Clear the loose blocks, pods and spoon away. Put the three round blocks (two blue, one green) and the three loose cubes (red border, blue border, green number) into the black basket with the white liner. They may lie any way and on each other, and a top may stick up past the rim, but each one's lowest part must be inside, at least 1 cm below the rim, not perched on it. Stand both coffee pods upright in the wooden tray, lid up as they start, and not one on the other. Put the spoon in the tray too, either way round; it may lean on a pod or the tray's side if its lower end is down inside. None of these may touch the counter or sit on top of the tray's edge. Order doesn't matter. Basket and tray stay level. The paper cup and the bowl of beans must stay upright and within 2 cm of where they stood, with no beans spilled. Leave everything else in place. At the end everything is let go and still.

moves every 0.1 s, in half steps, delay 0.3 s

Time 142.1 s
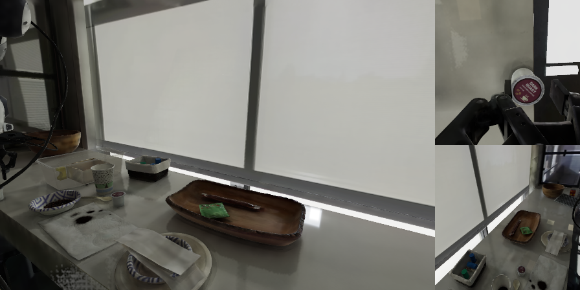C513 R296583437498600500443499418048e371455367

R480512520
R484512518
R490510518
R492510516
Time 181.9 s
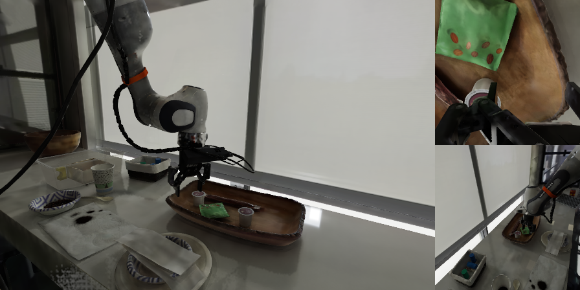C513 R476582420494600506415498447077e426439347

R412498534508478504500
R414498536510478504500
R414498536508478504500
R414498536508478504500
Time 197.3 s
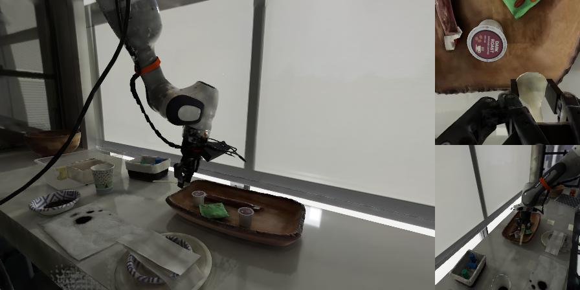C513 R474576428477596514452502412036e432441344

R608522488
R608524486496502500490
R608524486496502502490
R608524486494502502490
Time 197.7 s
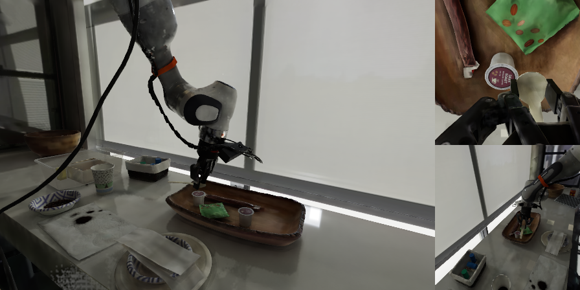C513 R488576425478596515450502414036e437443344

R610526486494502500490
R610526486494502500490
R610528486
R610528484494502500490
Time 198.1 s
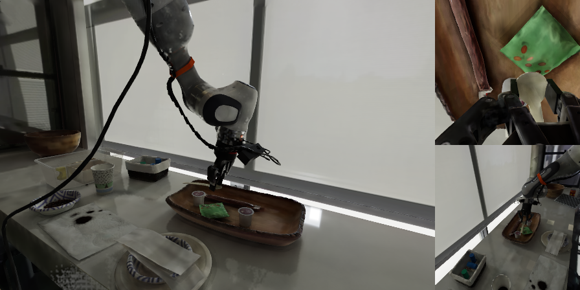C513 R502575422478596516448502415036e443447343

R612528484494502500490
R612528484494502500490
R612530484494502500490
R612532482494502500490
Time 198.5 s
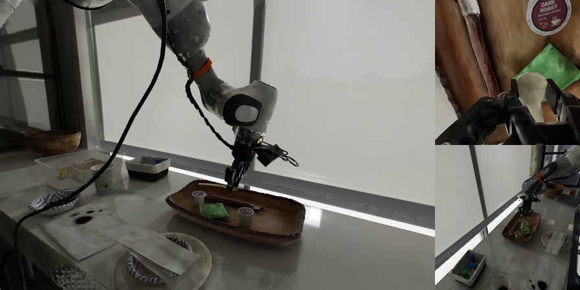C513 R516575419478596517445502416036e449452343

R612536482494502500490
R606552482494502500490
R602566484494502500490
R578586490492502500490
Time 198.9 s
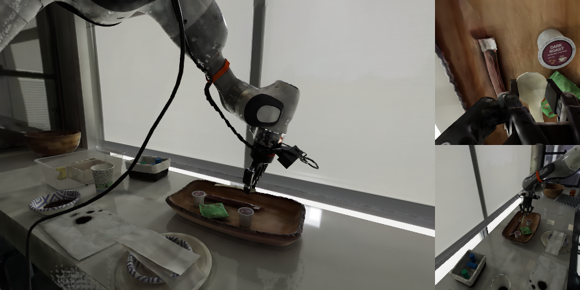C513 R530575416478596518443502418036e455459344

R556596494492500500490
R536596498492498498490
R524576500492498498490
R520566500492498496490
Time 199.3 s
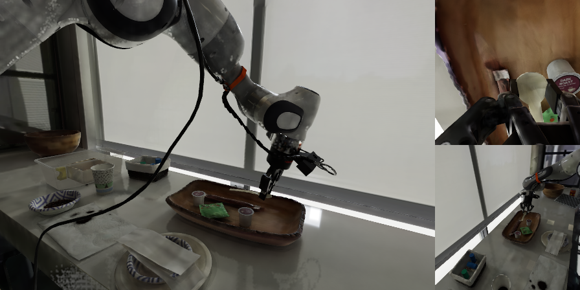C513 R541579414478596519441502419036e461468344

R520556500494498496490
R518554500494498496490
R518554500494498494490
R516554498494498494490
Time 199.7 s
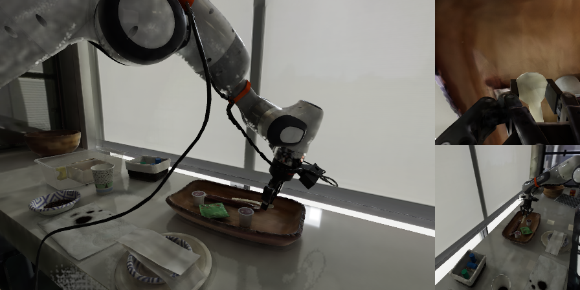C513 R543587414477595518441501419036e464475345

R516554498494498494490
R516554500494498494490
R516554500494498494490
R516548500494498494490
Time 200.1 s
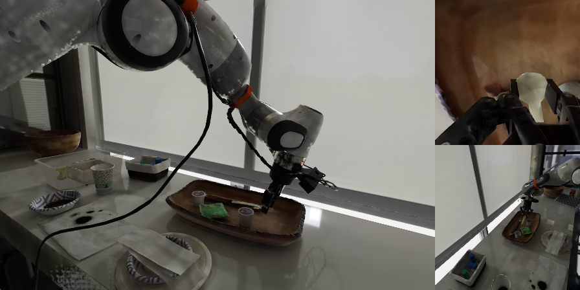C513 R543590414476595518441501419036e465477345

R514542500494498494490
R514536500494498494490
R514532500494498494490
R514532500494498496490
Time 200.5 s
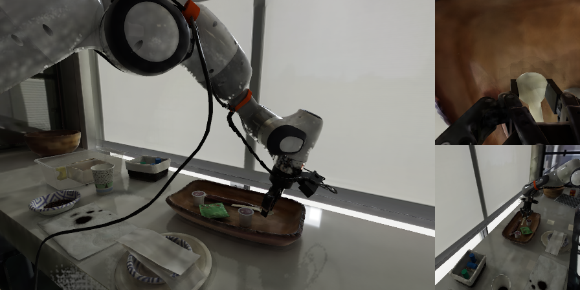C513 R543593414477595518441501419036e466478346

R514532500494498496490
R512530500494498496490
R508524500494500496490
R506514500
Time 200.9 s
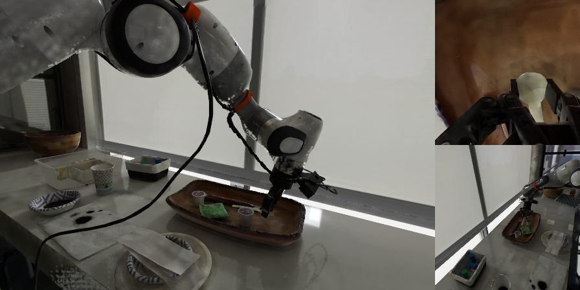C513 R544594414477596518442501419036e466479346

R504502500
R502494498
R500496496
R498498496
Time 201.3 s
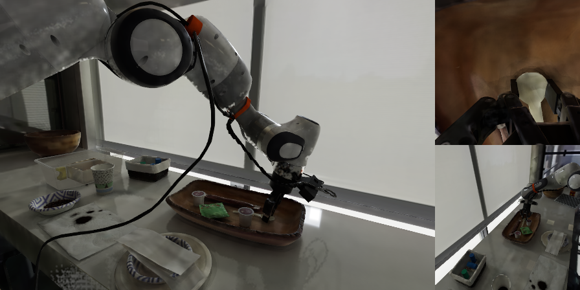C513 R545598414479596515443500418036e466483347

R496498496
R496498498
R496498498
R496498498
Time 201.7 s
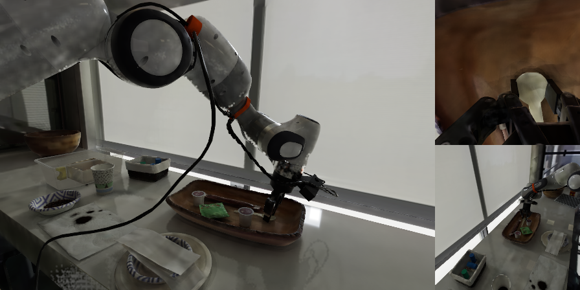C513 R546598414479597515442500419036e466483348

R496498498
R496498498
R496498498
R496498498
R496498498
R496498498
R496498498
R496498498
R496498498500500502526
R496498498500500502526
R498496498502500500526
R500496500502500500518
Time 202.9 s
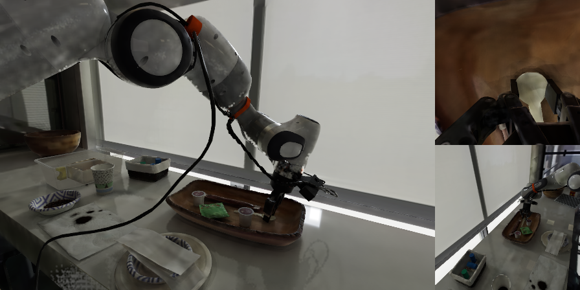C513 R546598414479597515442500419036e466483348

R500496500502500500509
hold
hold
hold
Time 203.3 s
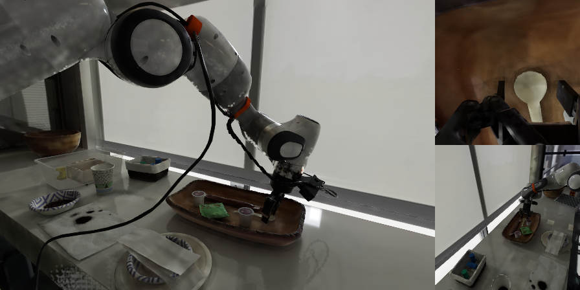C513 R545598414479597515442500419062e466483348

hold
hold
hold
hold
hold
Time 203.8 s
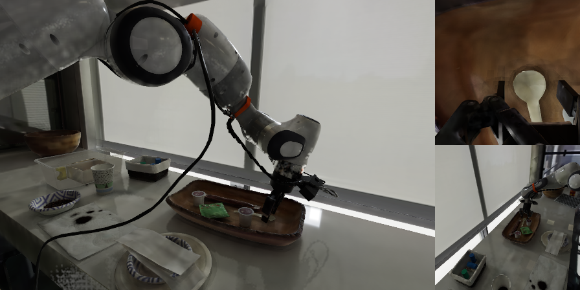C513 R545597414478596515442500419062e466482347

hold
R502478502
R500456500
R498420498
R492390496
R484366490
R476354486
R470352482
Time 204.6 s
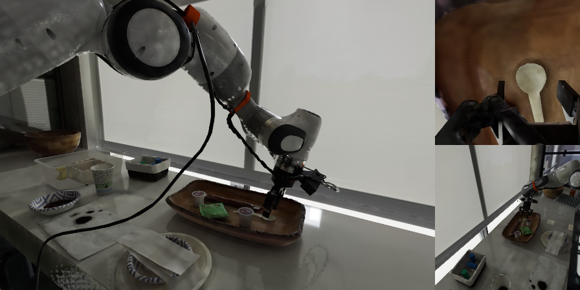C513 R546591414480597516442501419062e465478346

R466354480496502504500
R462366478496504506500
R462376478496504504500
R470420482498504504500
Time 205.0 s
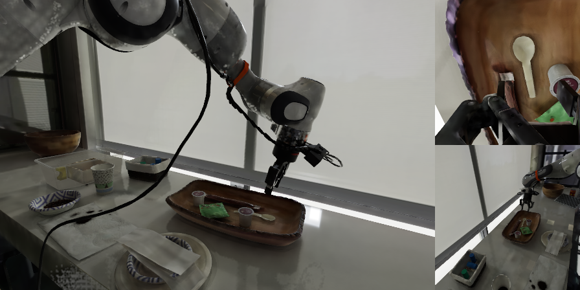C513 R545570413480597516443502418062e461467344

R478458486498504504500
R484490490498504506500
R490504496498506506500
R494506498498504504500
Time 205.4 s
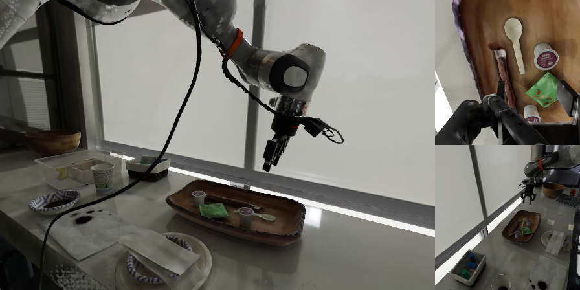C513 R542552411480597516444502417062e455457341

R496502502500504504500
hold
R500498504
R502498504
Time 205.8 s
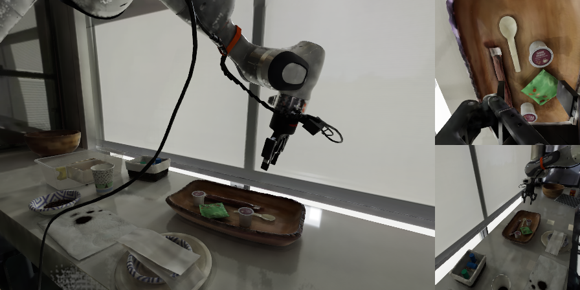C513 R540552410479597515443501418062e454456340

R504498504
R504498504
R504498502
R504500502
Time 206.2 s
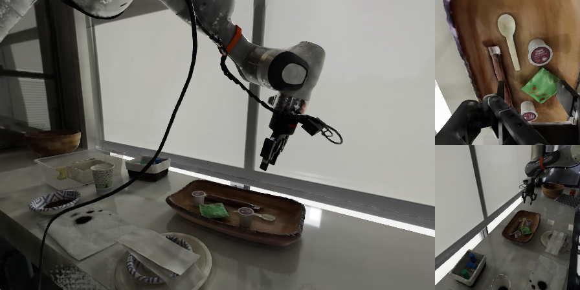C513 R540552410478596515442500418062e454456340

R504500502
R504502502
R502502502
R502504502
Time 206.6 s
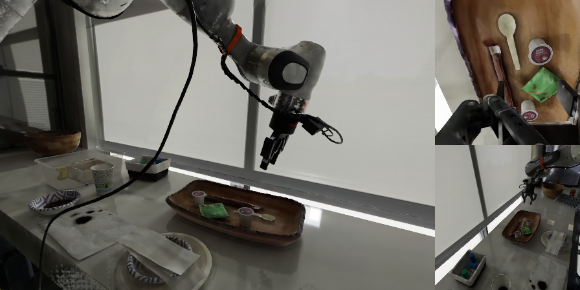C513 R540551410478596516442500418062e454456340

R502504502
hold
hold
hold
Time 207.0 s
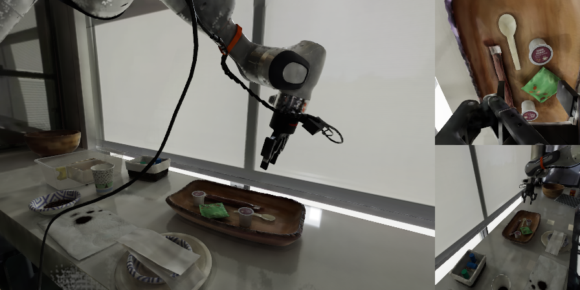C513 R540551410478596516442500418062e454456340

hold
hold
hold
hold
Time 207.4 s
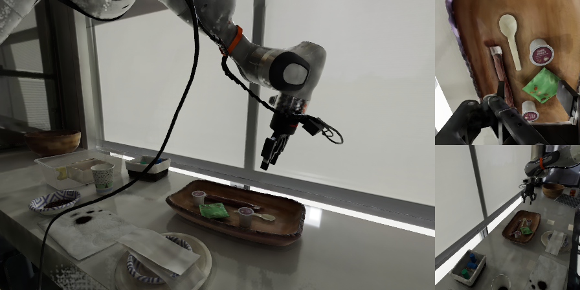C513 R540552410478596516442500418062e455456340

hold
hold
hold
hold
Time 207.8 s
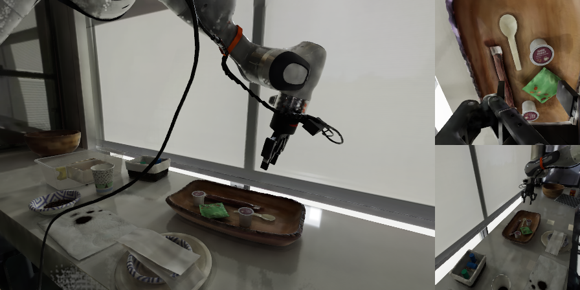C513 R540552410478596516442500418062e455456340

hold
hold
hold
hold
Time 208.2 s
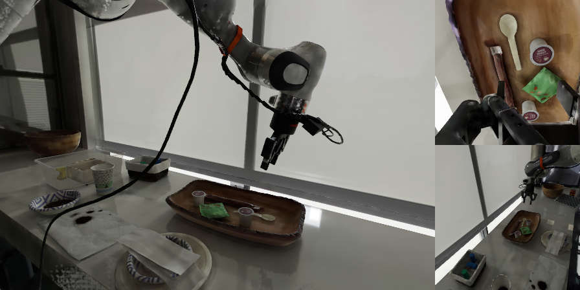C513 R540552410478596516442500418062e455456340

hold
hold
hold
hold
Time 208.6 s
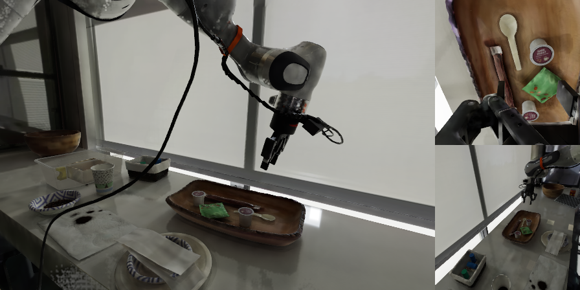C513 R540552410478596516442500418062e455456340

done
